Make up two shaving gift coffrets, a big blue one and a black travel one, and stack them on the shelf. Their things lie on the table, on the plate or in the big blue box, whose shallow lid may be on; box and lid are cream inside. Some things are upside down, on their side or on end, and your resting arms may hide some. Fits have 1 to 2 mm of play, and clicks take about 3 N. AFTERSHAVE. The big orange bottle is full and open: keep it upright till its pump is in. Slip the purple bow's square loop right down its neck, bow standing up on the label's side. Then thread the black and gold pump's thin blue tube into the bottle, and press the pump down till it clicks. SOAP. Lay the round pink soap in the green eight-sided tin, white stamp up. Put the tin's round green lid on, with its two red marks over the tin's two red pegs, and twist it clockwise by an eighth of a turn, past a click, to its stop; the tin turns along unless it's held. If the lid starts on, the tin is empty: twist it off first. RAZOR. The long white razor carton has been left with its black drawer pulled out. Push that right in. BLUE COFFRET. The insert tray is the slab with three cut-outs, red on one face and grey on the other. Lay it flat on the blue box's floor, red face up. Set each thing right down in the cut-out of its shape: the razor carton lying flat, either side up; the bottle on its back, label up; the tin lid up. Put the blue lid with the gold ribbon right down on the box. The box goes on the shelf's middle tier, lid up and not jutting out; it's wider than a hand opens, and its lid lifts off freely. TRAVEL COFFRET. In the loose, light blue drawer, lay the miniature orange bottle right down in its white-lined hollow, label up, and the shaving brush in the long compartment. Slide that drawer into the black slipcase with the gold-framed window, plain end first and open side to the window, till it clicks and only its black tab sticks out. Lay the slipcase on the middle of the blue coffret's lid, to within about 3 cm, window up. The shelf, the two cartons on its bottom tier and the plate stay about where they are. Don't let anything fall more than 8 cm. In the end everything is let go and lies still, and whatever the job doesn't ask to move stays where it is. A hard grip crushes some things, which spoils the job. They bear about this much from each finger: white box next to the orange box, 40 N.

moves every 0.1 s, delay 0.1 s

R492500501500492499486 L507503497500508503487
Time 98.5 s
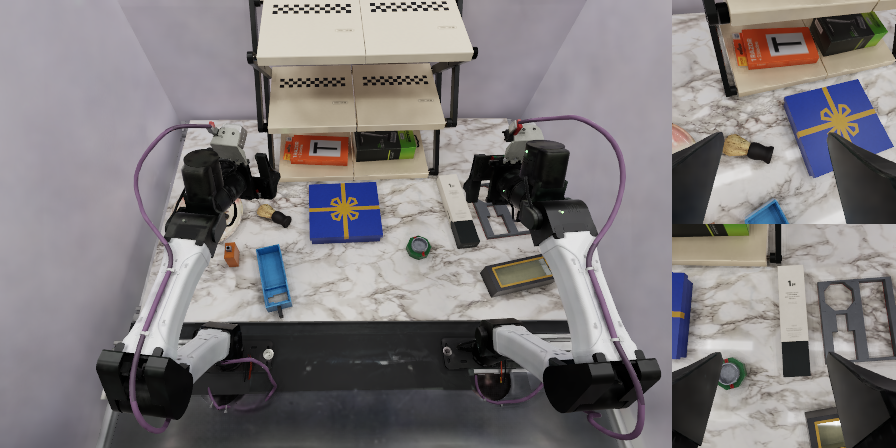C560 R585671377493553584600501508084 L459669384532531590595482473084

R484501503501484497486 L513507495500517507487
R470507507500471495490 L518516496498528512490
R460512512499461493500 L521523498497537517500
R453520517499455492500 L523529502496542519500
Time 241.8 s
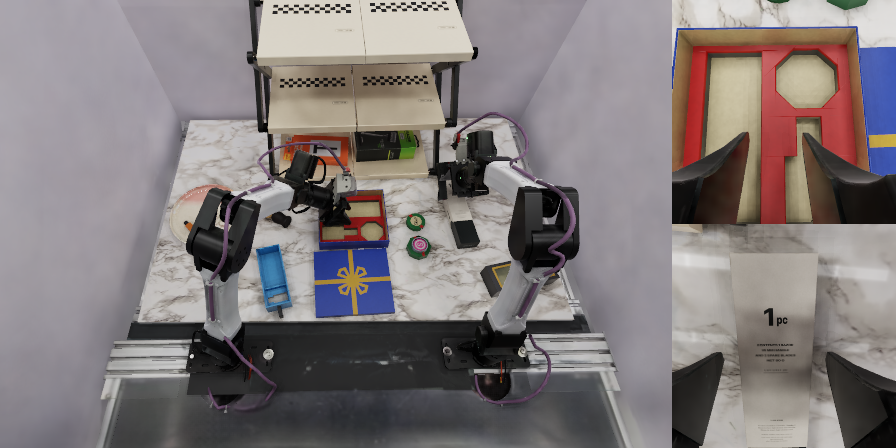C560 R588729409494587549599499513082 L513722387587548503503500400042

R501503498
hold
hold
hold
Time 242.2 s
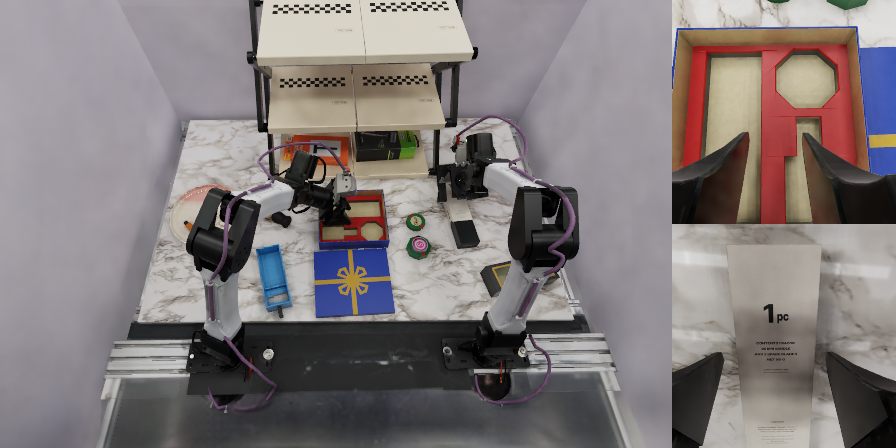C560 R588731408494587549599499513082 L513722387587548503503500400042

hold
hold
R500500499500500500460 L500501500500500500460
R500500499500500499460 L500501500500500500460
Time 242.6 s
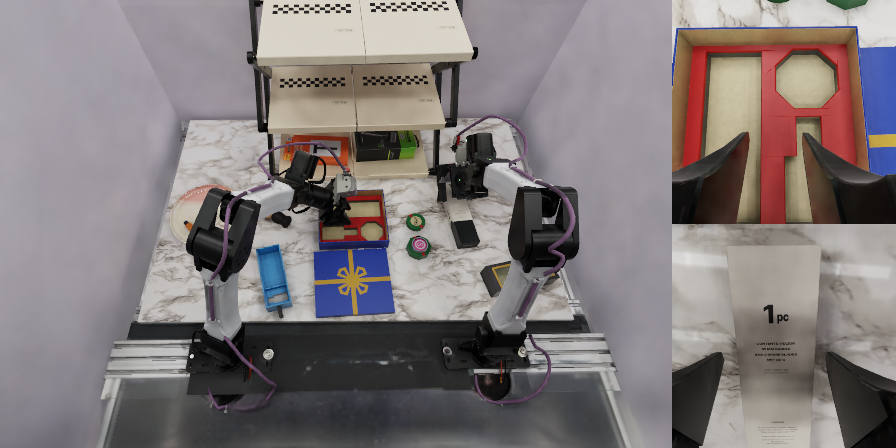C560 R588731408494587549599500513077 L513722387587549503503500400035

R501500500500500499471 L500501500500500500472
R500499500500500500488
R501499500500500500487
R501499500500500500487
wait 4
R500500498499499500490
R499500496
R499494494498500500490
R498488493 L500501499
R495482488 L500497493497500501500
R492476484 L499493487496500502500
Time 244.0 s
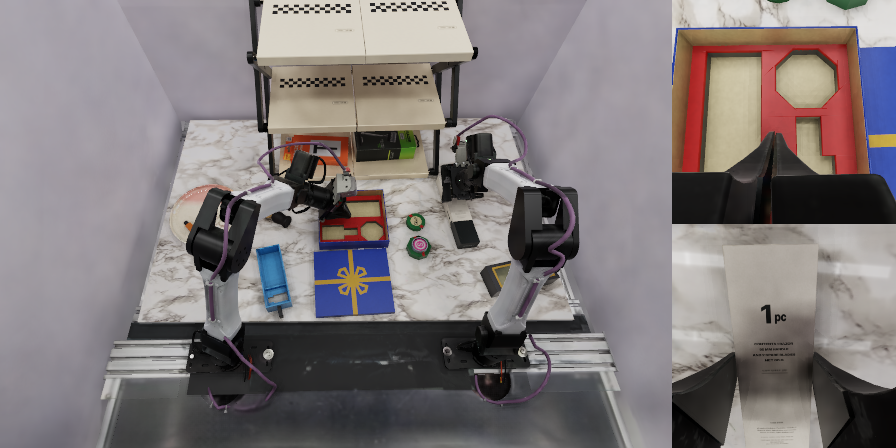C560 R588731408494587548599500512055 L513722387587549503503500400000

R487469475498502500490 L498478479497499503500
R483464471499503500490 L496462473499499504500
R473457463500501499490 L496446469512501506500
R466455456500498499490 L496438469524503508500
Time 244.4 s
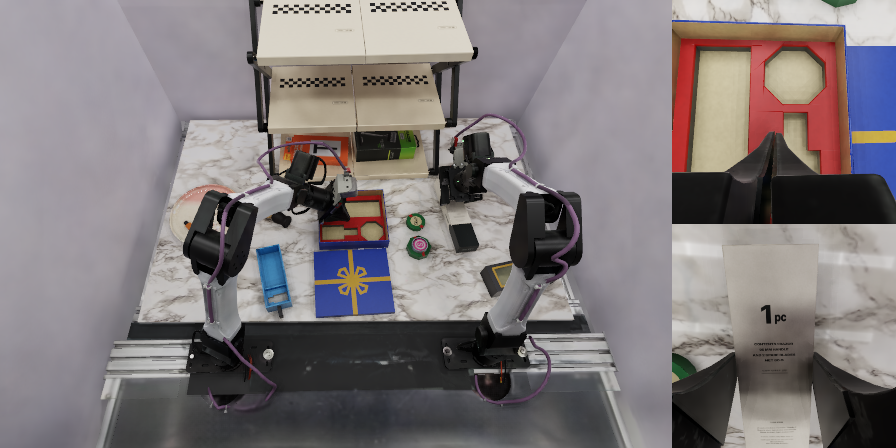C560 R585726402495589545599500512055 L512719384586552503505497400000

R453454453500493499490 L495445468535505513500
R443454452501488500490 L494456468542507517500
R434459458501484500490 L492468468546507520500
R428464463501482500490 L490474470549506522500
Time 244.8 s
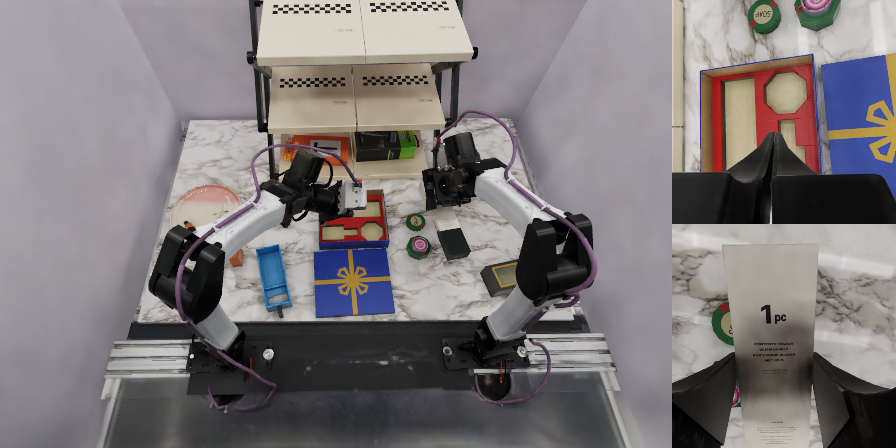C560 R568714390490588546597499523055 L514700373582556515497530405000

R423471474501482500490 L488477472551505522500
R419470485503482501490 L489475475553505522500
R419474500503486501490 L489476477554505520500
R421484507501490500490 L491475479555504519500
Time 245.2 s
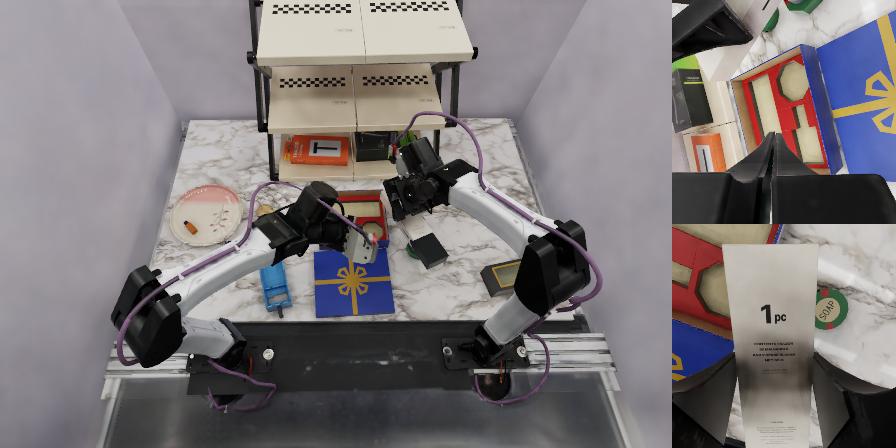C560 R542706380478588543589500545055 L514694359573560532478566428000

R432492512500495499490 L489485473546502516500
R442493514501498499490 L489492466537500514500
R458490513 L504485465525502506500
R467487514503501500490 L518475467517505500500
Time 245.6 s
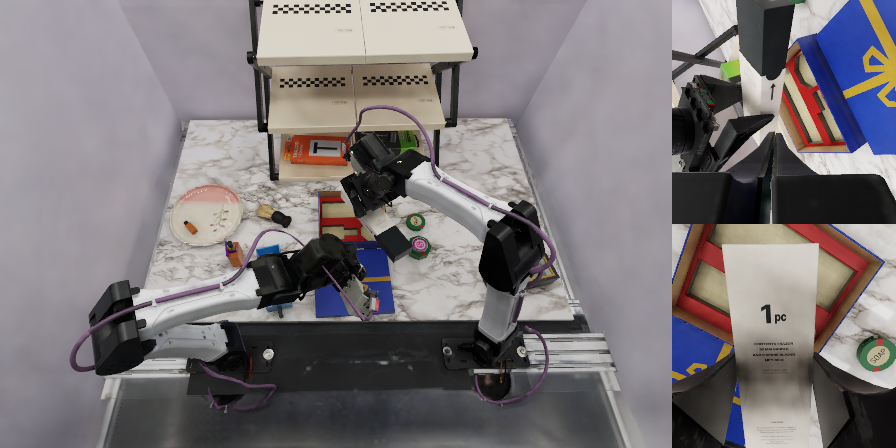C560 R519706383474588540584500554055 L514693344568557546458582461000

R480487510503502501490 L537468494512502495500
R488489508 L552465516509499492500
R495491504 L557479530507496492500
R496491504 L553495531506496492500
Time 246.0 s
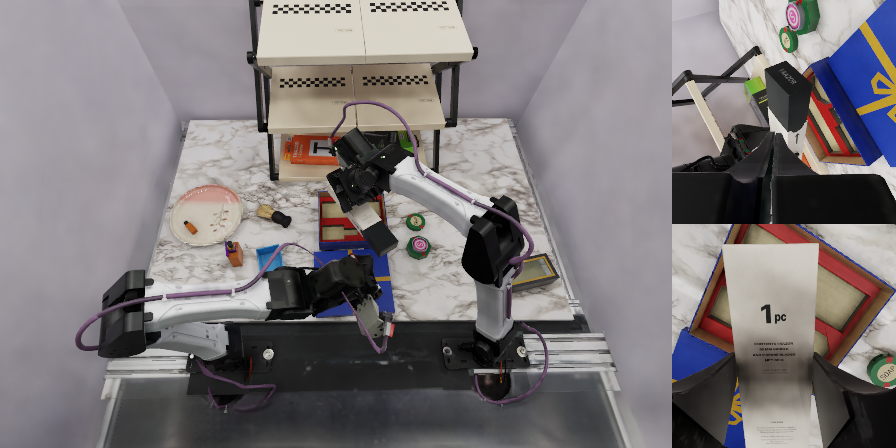C560 R512705386474588541584500554055 L525690339570554547454584471000

R497491503 L537506525505497493500
R497490503 L529507519505498493500
R497490503 L523503515505499492500
R497490503 L520502513505499492500
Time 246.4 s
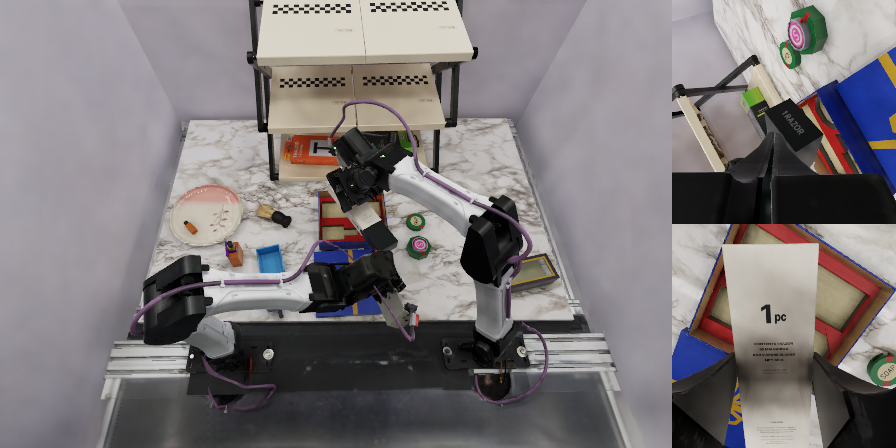C560 R512705386475588541585500553055 L536699345568555549454584470000

R497491503 L515506511504499494500
R498495501 L510513509504499496500
L505514507503499498500
L502513506503499499500
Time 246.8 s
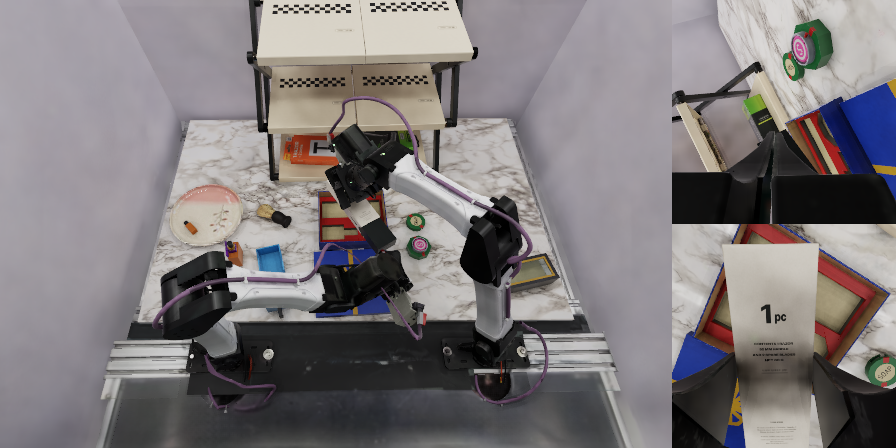C560 R511702387474587543585499553055 L540703347569552550456585471000

L500506506503499499500
L500501506503499498500
L499499506503499498500
L499498505503499498500
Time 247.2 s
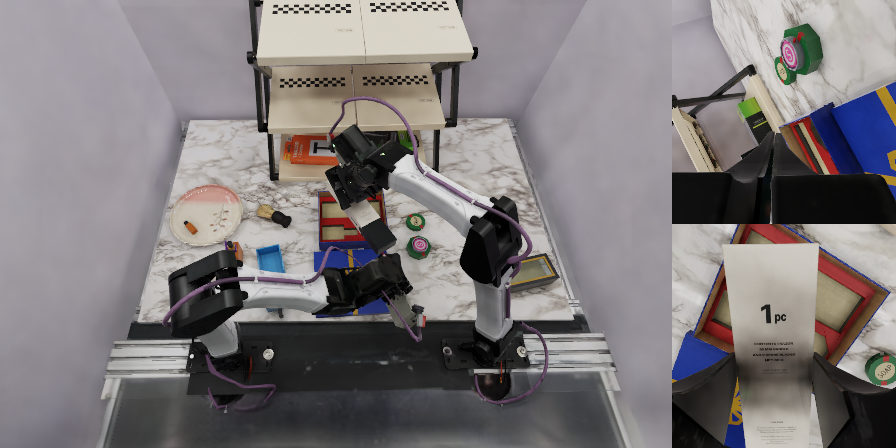C560 R511702386475587542585499553055 L541707347569553550456585471000

L498499505
L498499505
L498499505
L498499504
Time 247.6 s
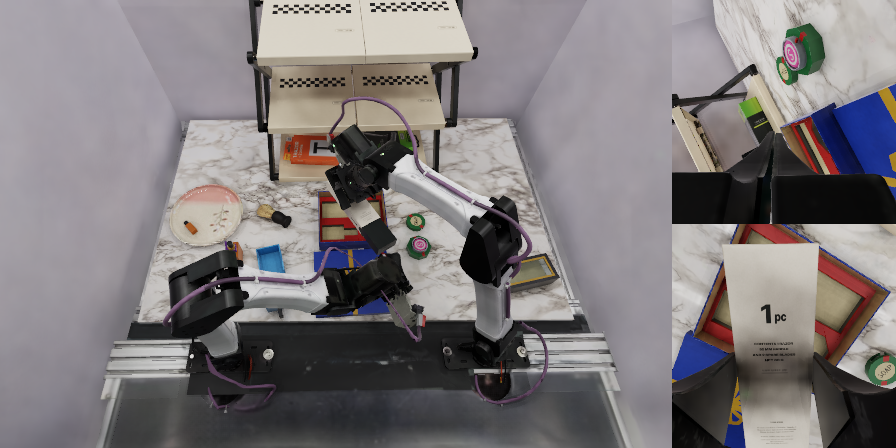C560 R511703386475587542585499553055 L541707347569552550456585472000

L499498503
L499498502
hold
hold
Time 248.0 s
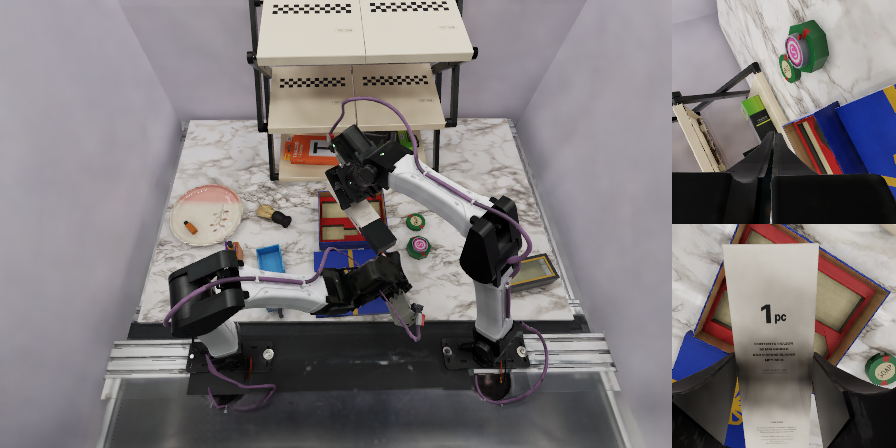C560 R511703386475587542585499553055 L541706348569550551457586473000

hold
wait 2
L498502502500501500500
L497502504501502500500
L496501506
